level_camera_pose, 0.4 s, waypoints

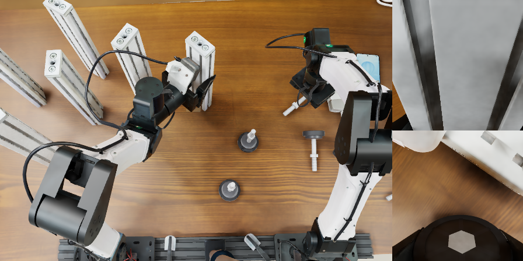R 316 891 399, 18 98 8, 61 -5 -79, 56. L 4 732 393, 66 19 73, 74 -1 -67, 61. Camera 911, -2 95 31, 100 2 0
R579723350518598508561495421056 L501683348566519573574499433061

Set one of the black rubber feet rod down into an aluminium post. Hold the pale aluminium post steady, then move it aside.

R571688352508590543580519443044 L501683348566519573574499433044
